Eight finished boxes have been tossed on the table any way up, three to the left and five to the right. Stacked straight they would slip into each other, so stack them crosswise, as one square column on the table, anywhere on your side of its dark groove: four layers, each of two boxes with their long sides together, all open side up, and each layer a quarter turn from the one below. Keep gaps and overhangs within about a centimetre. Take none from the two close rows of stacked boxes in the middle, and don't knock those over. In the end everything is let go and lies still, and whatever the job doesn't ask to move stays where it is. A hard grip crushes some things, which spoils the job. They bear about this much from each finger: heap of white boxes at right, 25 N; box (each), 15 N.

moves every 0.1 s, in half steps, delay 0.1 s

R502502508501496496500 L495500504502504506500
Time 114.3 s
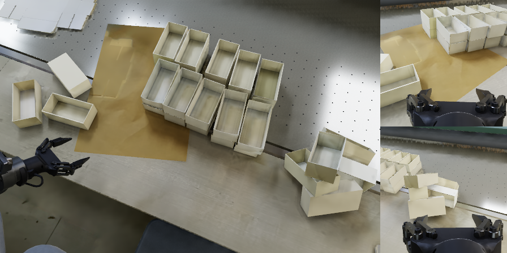C564 R626681253500557582600499500090e566647122 L419718337558557558572497430090e395695211

R503504516499490492500 L492500507504508511500
R505510534498478482500e552460510 L480502515506516525500e441460513
R506514551498468473500e572454521 L471504522509522535500e421444522
R504524564491460465500 L461504530511532547500
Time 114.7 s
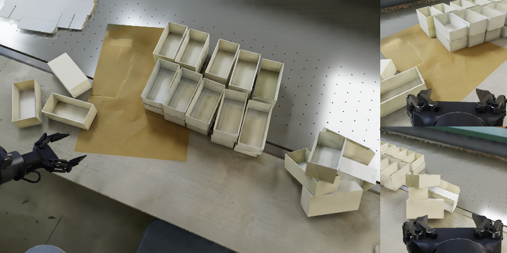C564 R627681258498557582599488511090e572644124 L415718340555562556565510425090e388691214

R502522577491452459500 L454506532510538556500
R496518583489448455500 L450500535510540558500
R494518584489450455500 L450502535508540556500
R490512585487450454500 L448502534506542557500e433412558
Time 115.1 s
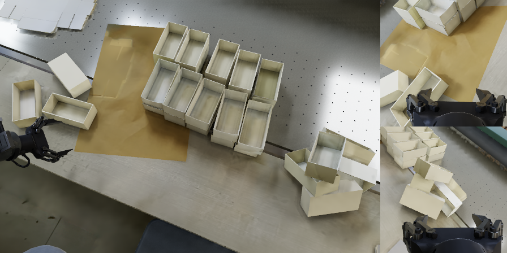C564 R628685273491564576581461543090e591638133 L405718348541577549533538413090e372677225

R487512582484450452500 L446500534506542557500e441410557
R483508583484448452500 L442500534505542555500
R481508582483450453500 L442498536503544554500
R477506583481450454500 L438496537502544552500
